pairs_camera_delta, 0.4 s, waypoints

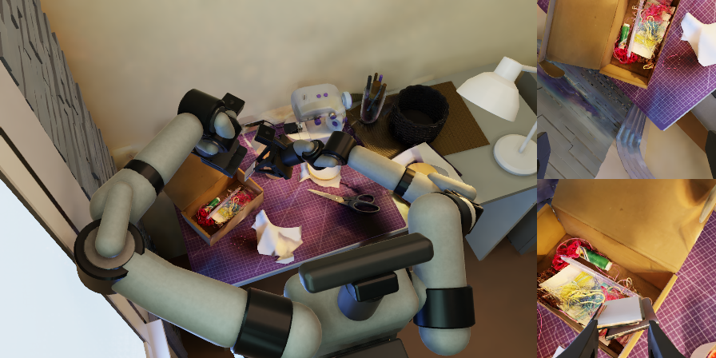R -24 -37 1324, -77 23 60, 20 -81 56, 28. L -119 -46 1072, -6 26 96, 89 46 -7, 89. Camera 1293, 0 -51 -86

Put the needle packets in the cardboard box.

R: position x=-56 y=+60 z=+40 rotation rx=+3.8 ry=-22.6 rz=-6.3 grip=-7 | L: position x=+1 y=+2 z=+1
